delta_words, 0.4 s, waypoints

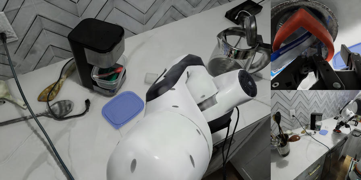R 116 720 419, -40 88 27, -85 -25 -45, 39. Camera 779, 0 81 59, 100 0 0

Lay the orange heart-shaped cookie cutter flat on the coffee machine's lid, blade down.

R right 3 down 2 away 1 tipaway 0 close 39
